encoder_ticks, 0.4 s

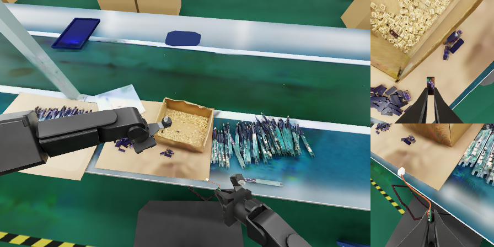R joints 28 25 32 -109 -23 -3 25, 287 -82 43, 52 52 -68, 46 -84 -29, 6. L joints 41 -41 -83 97 50 -2 -68, 439 162 67, 1 -6 -100, -89 -46 2, 8. Torso joints 27. Base. Camera 218 27 620, 49 0 -87, 2 -100 0
2364,2335,2409,812,1783,2013,2336,6,2517,1586,1109,3154,2617,2030,1279,8,27,0,0,2048

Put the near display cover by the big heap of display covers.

2345,2298,2410,794,1801,1973,2391,0,2563,1575,1099,3057,2627,1883,1328,4,27,0,0,2048
